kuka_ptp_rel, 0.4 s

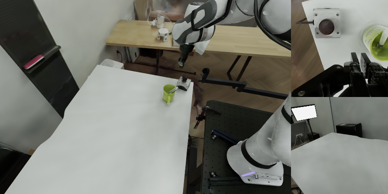R joints -23 17 -29 -122 14 137 -48, 358 -441 224, 1 2 -100, 23 97 2, 7. Camera 373 317 830, 17 -60 -78, -96 -27 0

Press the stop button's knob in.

PTP_REL {A1 -2.56, A2 3.35, A3 0.29, A4 2.05, A5 1.90, A6 0.47, A7 -2.47}
GRIP(0.0)
